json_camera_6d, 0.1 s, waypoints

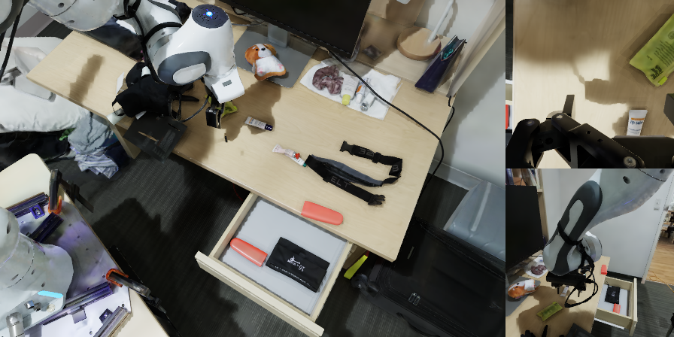R -81 -152 1032, 0 42 91, 32 -86 40, 87. Camera 931, 0 -45 -89
{"arm": {"position": [-0.081, -0.152, 1.032], "rotation": [-0.947, -0.291, 0.134, 0.320, -0.860, 0.397], "gripper": 0.087}}

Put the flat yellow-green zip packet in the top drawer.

{"arm": {"position": [-0.089, -0.193, 1.054], "rotation": [-0.941, -0.302, 0.150, 0.337, -0.836, 0.433], "gripper": 0.087}}
